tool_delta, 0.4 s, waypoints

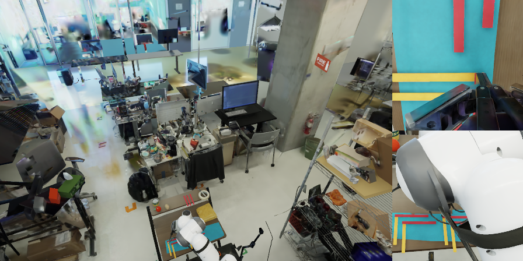R -81 2011 1130, 0 100 -1, -33 1 94, 0. Camera 2040, 0 57 82, 100 0 0

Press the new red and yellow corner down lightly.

R499504505500500500501
